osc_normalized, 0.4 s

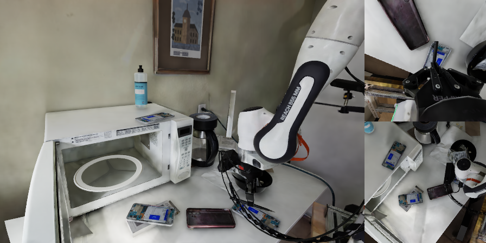R 312 -37 61, -13 0 -99, 22 -98 -3, 10. Camera 197 550 524, 57 -76 -29, -79 -61 4

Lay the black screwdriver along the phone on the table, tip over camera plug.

[-0.005, -0.037, -0.083, -0.010, -0.002, -0.090, 1.00]
